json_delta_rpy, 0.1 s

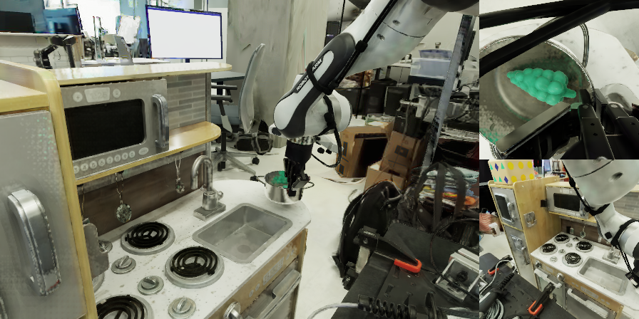R 645 -349 77, 8 -5 -100, -80 59 -9, 6. Camera 233 397 496, 59 -72 -36, -76 -65 4

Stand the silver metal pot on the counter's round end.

{"arm": {"position": {"x": 0.2, "y": 0.0, "z": -3.2}, "rotation": {"roll": -0.1, "pitch": 0.3, "yaw": 0.1}, "grip": 0.00}}
